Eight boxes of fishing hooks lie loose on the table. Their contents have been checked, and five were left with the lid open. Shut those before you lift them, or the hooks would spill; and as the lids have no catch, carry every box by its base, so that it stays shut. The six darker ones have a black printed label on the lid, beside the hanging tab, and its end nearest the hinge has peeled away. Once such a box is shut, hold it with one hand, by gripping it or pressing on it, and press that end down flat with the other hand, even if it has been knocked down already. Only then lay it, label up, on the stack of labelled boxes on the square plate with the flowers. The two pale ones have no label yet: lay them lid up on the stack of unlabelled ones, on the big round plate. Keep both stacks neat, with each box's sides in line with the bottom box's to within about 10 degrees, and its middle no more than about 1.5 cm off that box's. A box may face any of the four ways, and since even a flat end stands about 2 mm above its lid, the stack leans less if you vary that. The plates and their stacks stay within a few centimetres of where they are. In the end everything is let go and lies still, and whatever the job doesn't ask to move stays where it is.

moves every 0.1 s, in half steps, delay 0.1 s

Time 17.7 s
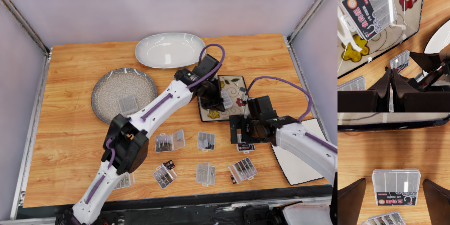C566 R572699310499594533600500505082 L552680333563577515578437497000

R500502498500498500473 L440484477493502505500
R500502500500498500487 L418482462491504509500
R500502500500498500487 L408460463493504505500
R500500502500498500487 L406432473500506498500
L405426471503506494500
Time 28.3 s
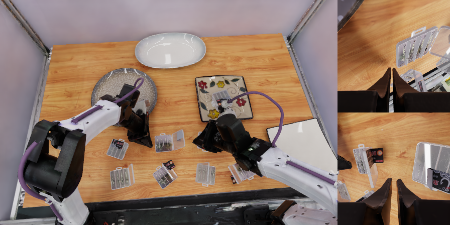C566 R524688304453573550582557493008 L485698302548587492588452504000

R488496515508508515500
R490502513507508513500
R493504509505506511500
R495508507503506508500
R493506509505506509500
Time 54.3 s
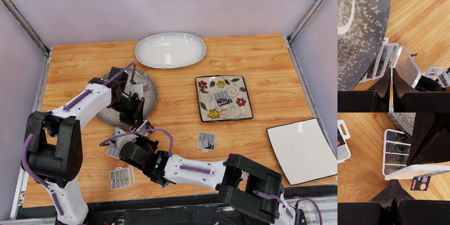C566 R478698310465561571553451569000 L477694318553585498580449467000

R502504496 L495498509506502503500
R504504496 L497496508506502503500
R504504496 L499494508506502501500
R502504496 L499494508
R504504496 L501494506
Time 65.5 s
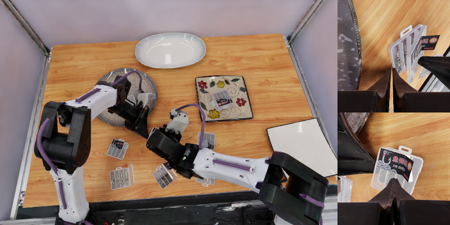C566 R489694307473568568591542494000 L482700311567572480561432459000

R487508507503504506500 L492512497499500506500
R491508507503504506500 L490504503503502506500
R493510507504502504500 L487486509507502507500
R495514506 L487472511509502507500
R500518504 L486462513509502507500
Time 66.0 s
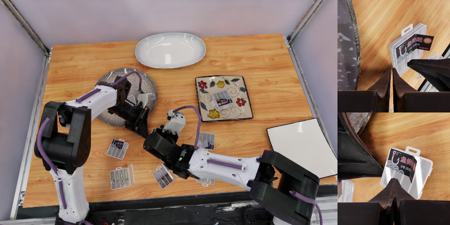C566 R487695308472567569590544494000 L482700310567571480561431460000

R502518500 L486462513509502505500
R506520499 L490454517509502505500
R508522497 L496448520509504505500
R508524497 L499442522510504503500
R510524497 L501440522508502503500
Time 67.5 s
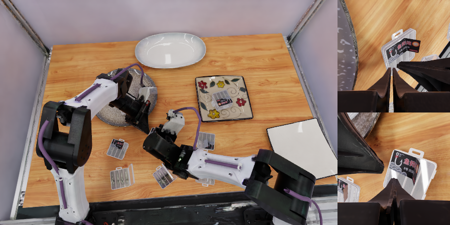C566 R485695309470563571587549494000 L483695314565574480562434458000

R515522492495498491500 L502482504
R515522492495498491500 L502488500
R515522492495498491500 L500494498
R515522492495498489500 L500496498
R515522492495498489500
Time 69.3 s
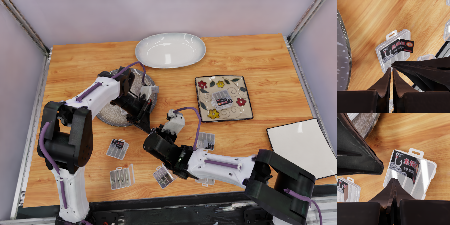C566 R485695309470563571587549494000 L485693314564574479563434459000

R515522492495498489500 L542520503
R515522492495498489500 L547514497
R515522492495498489500 L547510493
R515522492495498489500 L535508494
R515522492495498489500 L531510495
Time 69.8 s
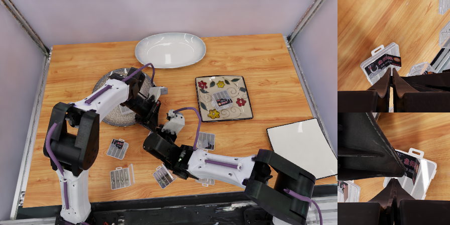C566 R485695309470563571587549494000 L492694313563574479563435457000

R515522492495498489500 L527512497
R515522492495498489500 L525514497
R515522492495498489500 L523518497
R515522492495498489500 L517524496
R515522492495498489500 L508524497
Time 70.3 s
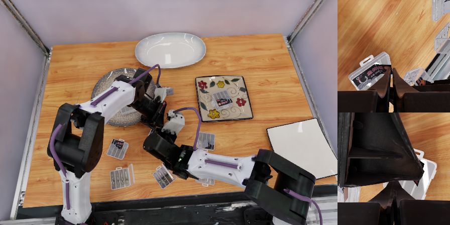C566 R485695309470563571587549494000 L497694313564574479563435458000

R515522492495498489500 L502530496
R515522492495498489500 L497536494
R515522492495498489500 L497536492494500501500
R515522492495498489500 L495540489492500501500
R515522492495498489500 L493540489492500501500
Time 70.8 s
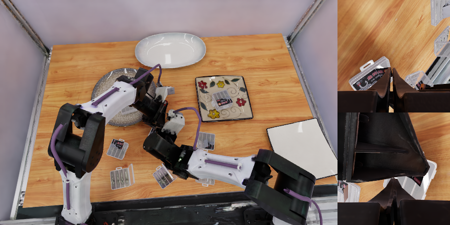C566 R485695309470563571587549494000 L498694314564574481563435457000

R515522492495498489500 L495536489494500501500
R515522492495498489500 L495528491
R515522492495498489500 L495526491
R515522492495498489500 L495526489
R515522492495498489500 L495526489
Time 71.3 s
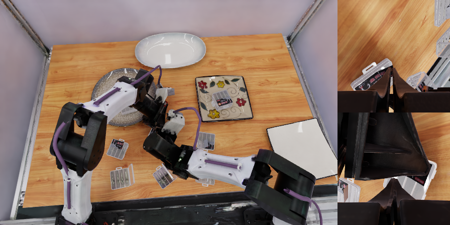C566 R485695309470563571587549494000 L498696314564574480563435458000

R515522492495498489500 L495524489
R515522492495498489500 L497518494
R515522492495498489500 L496516496
R515522492495498489500 L494514495
R515522492495498489500 L494514495
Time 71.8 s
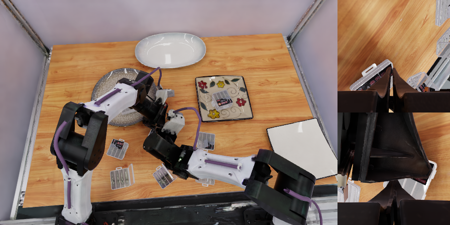C566 R485695309470563571587549494000 L498697313565573479562433459000

R515522492495498489500 L494514497
R515522492495498489500 L494514497
R515522492495498489500 L494514497
R515522490495498489500 L496500504502500502500
R515522492495498489500 L497484508506500501500
R513516491495498491500 L496462516508500501500
R513510493497498494500 L497440524508500501500
R509486495498498496500 L481436544508500501500
R504462496498498498500 L464432564508500499500
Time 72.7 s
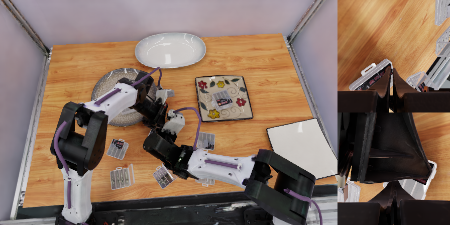C566 R485695309470563571587549494000 L499696313565573479562434459000

R506434497 L435444557506500499500
R506408497496500498500 L408460534
R502406498 L421468505
R493404505492504499500 L426464492
R488406513486508498500 L431462490502506498500
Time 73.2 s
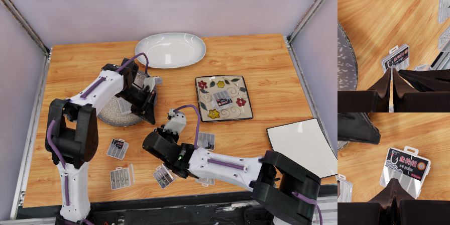C566 R489694307476569568591540491000 L487691323565574483564434459000

R488416517479512492514 L427460488504506498500
R492438515473516487505 L421458487504504498500
R507472513468518478540 L423456483504504498500
R523500509463520472540 L432454478506506499500
R528506503461522467540 L442450477506506499500
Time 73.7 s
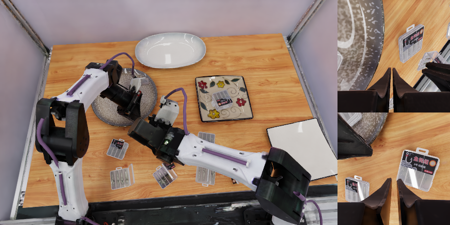C566 R485685310487578561593530481025 L474691322565574481563434460000

R526494503463522470540 L446446478508506497500
R522488503467522474539 L450442480508504497500
R524488499469520474529 L454440483510504497500
R527488497474518479507 L457440485510504499500
R525486497480516486500 L464442484508504499500
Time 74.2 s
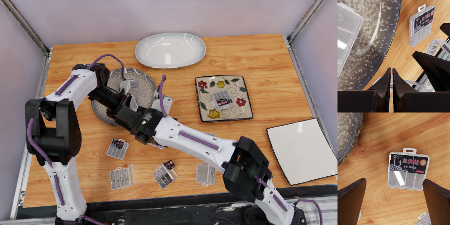C566 R486690311510589545594506468086 L465691319565573480562433460000

R523482495487512492500 L466444484508504499500
R516472498492508499500 L468444484508502499500
R506466505498506504500 L475444487508502499500
R497464510499506508500 L477444487508502499500
R492464513501506510500 L479444490508502499500
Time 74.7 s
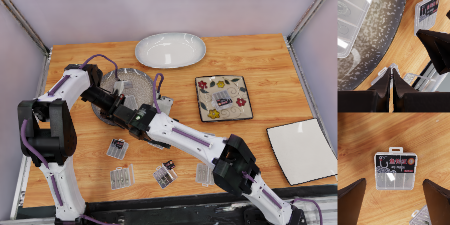C566 R490692309520591537593494464086 L460691318565573480562433459000

R492468513501506510500 L483446490508502499500
R495472511501504508500 L481446490508502499500
R497480508501502506500 L479446490508502499500
R498486504 L481444490506502499500
R496490500 L481444490506500499500
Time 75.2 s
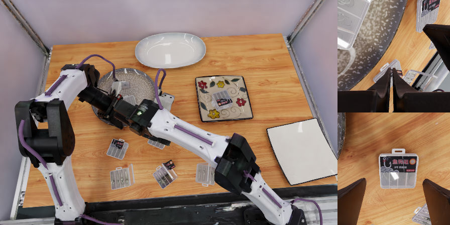C566 R489690311518591537592497462086 L458690317565573480562433458000

R496490500 L485446492506500499500
R496490500 L491446495508500499500
R498490500 L493446495508502499500
R498490500 L494446495508502499500
R498490500 L494446495508502499500
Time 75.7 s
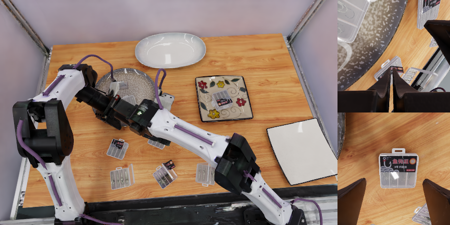C566 R489690311518591536592497462086 L457690316566573479561433459000

R498490500 L494450497508500499500
R498492500 L496460502508500501500
R500492500 L498478504
R500494498 L499494506
L500506502
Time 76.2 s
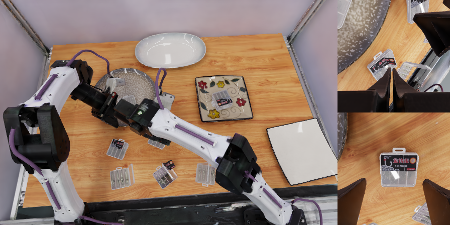C566 R489688311517591537592498462086 L456682316566573482561434456000

L500508502
R500506498 L502508502
R500506500 L502508502
R500504500 L502508502
L502508502
L502508502
L502508502
L502506502
L502506502
L502506502
L502506502
L500506502
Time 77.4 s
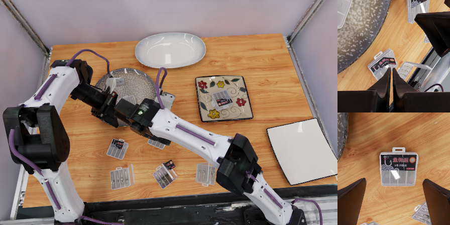C566 R489688311517591537592498462086 L456683316565574482561435456000

L500506500
hold
hold
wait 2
R504512500
R506522499
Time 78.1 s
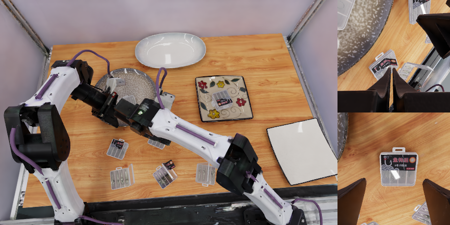C566 R489688311517591537592498462086 L456683316565574482561435456000

R510530497
R506524499
R500512504503500506500
R495500507505500509500
R491488509507500509500
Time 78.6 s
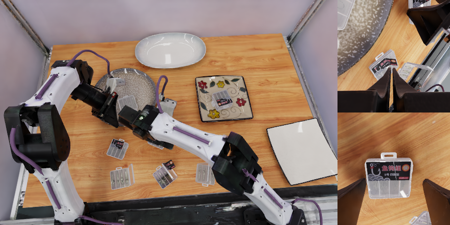C566 R492697309521591535592493462086 L456684316565574482561435456000

R491486509505500509500
R493490509505500507500
R495490507503500506500
R497494506
R497500506
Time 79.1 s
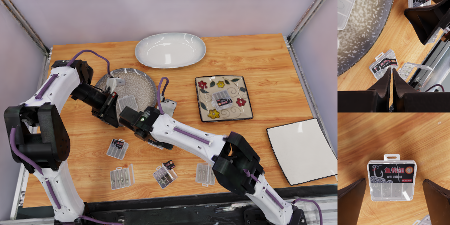C566 R491698310519591536592496462086 L456684316565574482561435456000

R499502506
R500504504
R502504504
R502502502
R504502502
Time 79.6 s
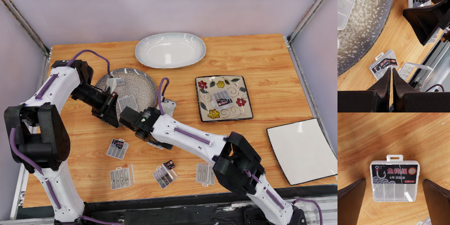C566 R491698310517591537592499462086 L456684316565574482561435456000

R504502500
R506502501
R504502500
R506502501
R504502500
R504502500
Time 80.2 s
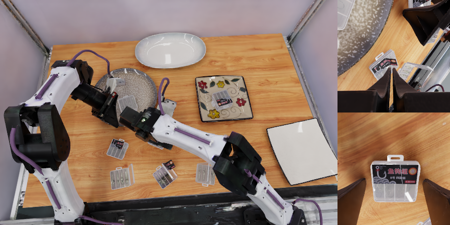C566 R491699310516591537592499462086 L456684316565574482561435456000

R504502500
R504502500
R504502500
R504502500
hold
R502502500500500498464
R502502500500500498464
R502504500500500498473
R500504498500498498487
R498498500500498500486
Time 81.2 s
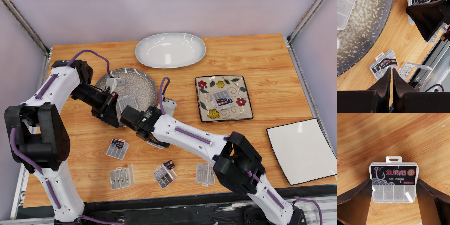C566 R491699311516591537592499462065 L456684316565574482561435456000

R498494500502500500486
R494472501504500504490 L500498500
R489448505505500507490 L502498500
R501422510505494507490 L518498500500498500500
R512396517505488509490 L534496500498496502500
R508396521507488511490 L534496500
R522396533507484513490 L556492502502496500500
R538414539505480511490 L572488506504494500500
R554430540503474506490 L586484508506492501500
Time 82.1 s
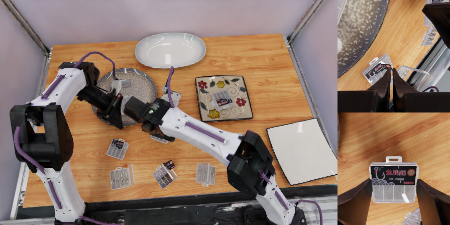C566 R496688314514591539594500466065 L461685315564574479563434460000

R539450533501478506490 L571476512510492499500
R534454536503476508490 L575472515512490497500
R530458540505474511490 L579472517510488497500
R544458541505470511490 L593474517508488497500
R534456540507476513490 L583476516509490495500
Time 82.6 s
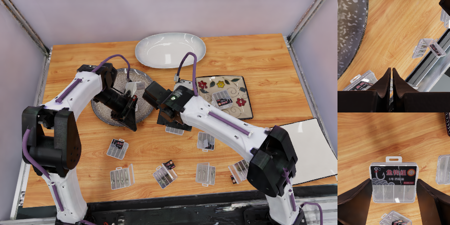C566 R509683319512592537597496477065 L473685314562576480567436462000

R535452548508474515490 L587474512509492495500
R532456550508472515490 L585474514509490493500
R542462551507468513490 L595472517509488493500
R529466544507474511490 L577470517511490493500
R531466546509474511490 L581470515511492493500
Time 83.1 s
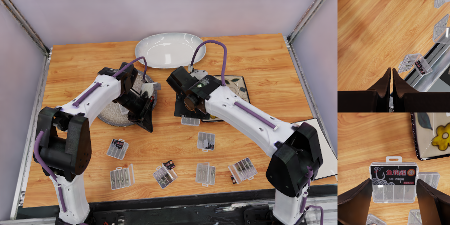C566 R522680327506593536599498489065 L488686313561577480569437465000

R531466546511470513490 L581472517511490493500
R535468546509470513490 L582472520511490495500
R548466556511470513490 L590474520513492495500
R549464562511470513490 L596474523513492495500
R529468548511472511490 L577476529515492496500
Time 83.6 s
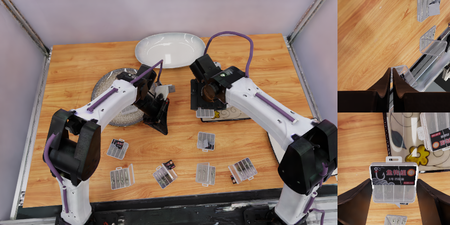C566 R535679334501594535600499501065 L502685310561577481570437468000

R527470547511472511490 L577482533513490495500
R525472547513470512490 L575492531510490497500
R529476550513470512490 L579498529508490497500
R536478554513474512490 L583502528508492497500
R531482550513474512490 L578504525508494497500
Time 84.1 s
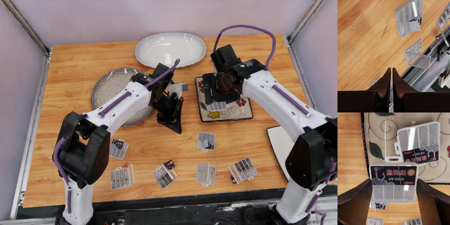C566 R546678340495594534599501513065 L514683311561578485572438469000

R523486547511474511490 L569502526508494497500
R513492544511472511490 L563500527511494495500
R509498543511474509490 L559500527511494495500
R501506542511476509490 L557502527511494495500
R495514540511478509490 L555504527511494495500
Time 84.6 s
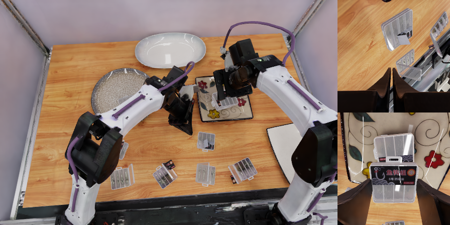C566 R555678345490594534597502524065 L523685310560579485573439471000

R488518533509482509490 L551504526509494495500
R485522528507486509490 L547504526509494495500
R481518524505490507490 L545504527511496495500
R481514522505494507490 L543504527511496493500
R481510522505496507490 L539504525511498493500
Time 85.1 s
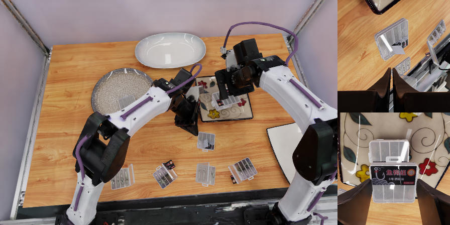C566 R557680347487593534595502531065 L528687311559579486575439474000

R481508522505496509490 L537506524511498493500
R482508520505496509490 L533502524511498493500
R482508520505496509490 L531500526513500493500
R484508518505498507490 L527496525513500493500
R488504515504498504490 L525494525513500493500
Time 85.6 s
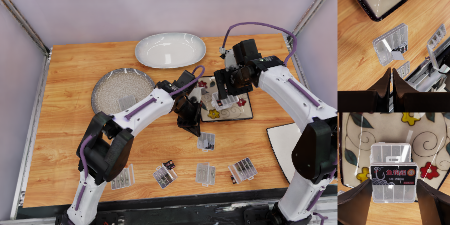C566 R556681348485592535595504532065 L530689311559580487575440474000

R491506509 L526494523511500493500
R495510506 L526494523511500493500
R498514502 L522494521511500493500
R498518500 L515496514507500495500
R500518496 L505498507
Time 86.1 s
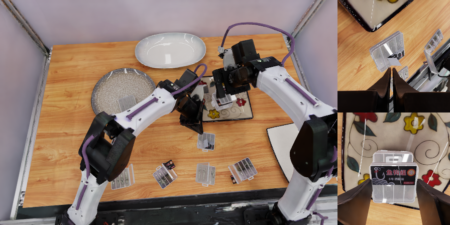C566 R554683350483591537594505533065 L533689313561579490574439472000

R500518496
R500518496
R501516494
R501516494
R500510496
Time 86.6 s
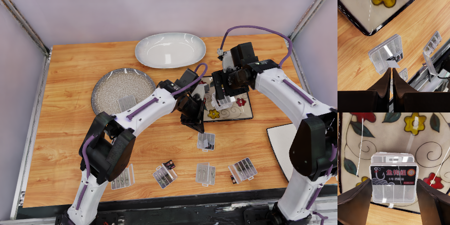C566 R554685350482591537594505533065 L533689314562578491573439471000

R500508496
R500506496
R501504494
R501504494
R501504492
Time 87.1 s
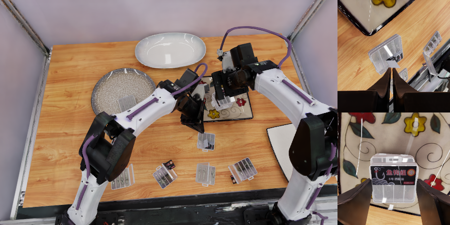C566 R554686350482591537594505533065 L533689314562578491573439471000

R501504492
R501502494
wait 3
R500502498
R500506498
R500508498
R500512498
R500510500500500500523
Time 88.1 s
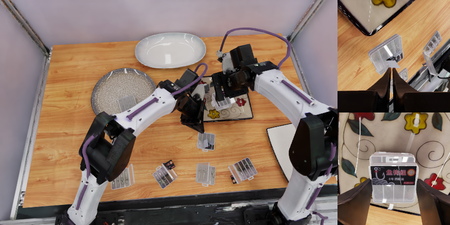C566 R555687349483592536594505533065 L533689314562578491573439471000

R500508502502500500523
R498504504502500500520
R498504504
R497502506
R497500506
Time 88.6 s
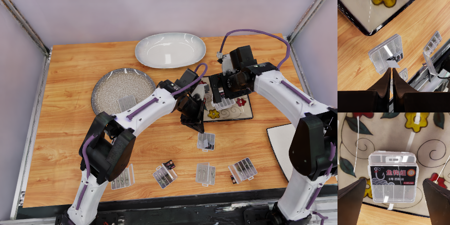C566 R555688349483592535594505533087 L533689314562578491573439471000

R498500504
R497482508506500501500 L506510499
R497464510510500501500 L512520497
R499438508510502503500 L512530497
R499412508510502503500 L514534500
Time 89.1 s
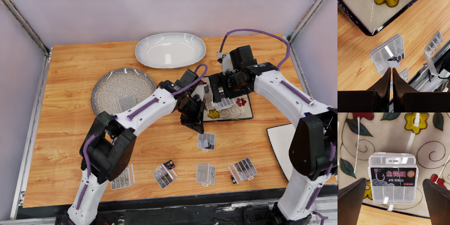C566 R555688349483592536594505533087 L533690313561579490574439472000

R495400487511512509500 L516532502
R490392467515520514500 L514530500
R488410432514528518489 L510530497
R486434412512532521489 L507528495
R483456424510530519491 L507524495
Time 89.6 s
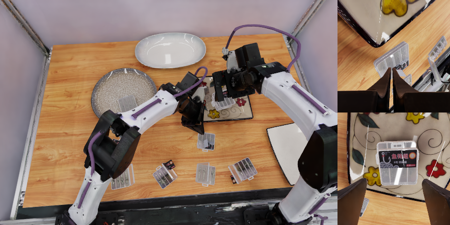C566 R554679343481590540596508527080 L534694314561578490574439472000

R481472433510532519484 L507524495
R481480437512534521485 L507526495
R486484448512530517489 L505524493
R484480446514530520487 L505526493
R483478454516530520488 L505526493
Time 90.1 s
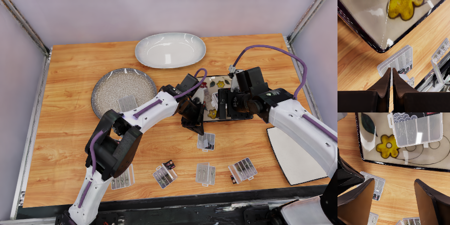C566 R551679326480588542598517513060 L535697314562578491574439472000

R484488448516530522482 L505524494
R484492444514530522490 L505524493
R483494456514530520484 L503524492
R484494464514528520491 L501524490
R485496472512528517487 L501524490
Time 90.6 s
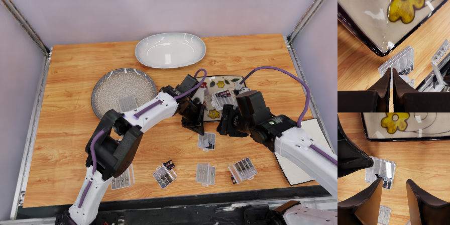C566 R548682313477585547597525501035 L535697315563578491573438472000

R489500477512526517492 L501526490
R490500483512526517488 L499524490
R489500487512524517492 L499524490
R491500493512524516489 L495524491501500506500
R492500499512522516493 L493522493501500508500
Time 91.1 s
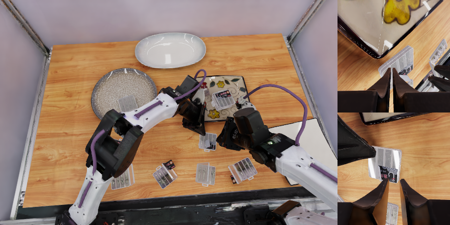C566 R547687305477583551594532491018 L537697314565575490571435472000

R493500505512522516491 L488522497501500510500
R495500509510520515495 L486522498501500510500
R494492513511516511500 L484522498501498512500
R492490515511512509500 L484522498501498512500
R494492515511510507500 L484522498501498510500
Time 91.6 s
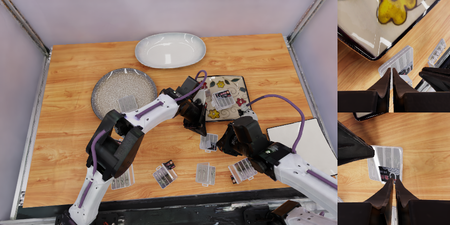C566 R546691303476581553592537484006 L537697314566575490570435471000

R497494512509508507500 L484522498501498510500
R499500510507508505494 L484522498501498510500
R499500512506508503494 L484522498501498512500
R499502512506508503500 L484522498501498512500
R501504510504506502500 L484522498501498512500
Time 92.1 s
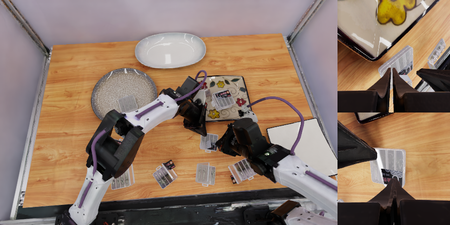C566 R545691304475579556590540484000 L537698314566574490570434471000

R501502508504506500500 L484522498501498512500
R501500506504506500500 L484522498501498512500
R501496506504506500500 L484522498501498512500
R501496506504506500500 L484522498501498512500
R503496506504506500500 L484522498501498512500
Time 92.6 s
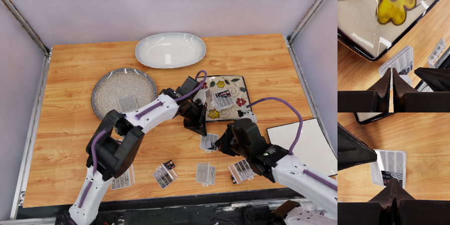C566 R545692304475579556590540484000 L537698314566574490570434471000

R503498506504506500500 L484522498501498512500
R504498504 L484522498501498512500
R502496504 L484522498501498512500
R500496504 L484522498501498512500
R500496502 L484522498501498512500
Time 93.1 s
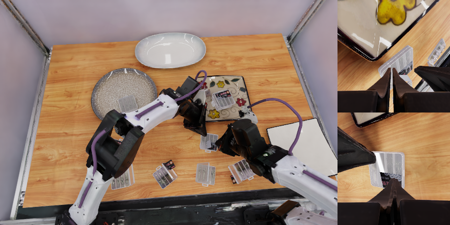C566 R545692305477578558590540482000 L537698314566574490570434471000

R500496502 L484522498501498512500
L484522498501498512500
L484522498501498512500
L484522498501498512500
L484522498501498512500
L484522498501498512500
L484522498501498512500
L484522498501498512500
R498506500 L484522498501498512500
R496514498 L484522498501498512500
R488520497 L484522498501498512500
R482524496 L484522498501498512500
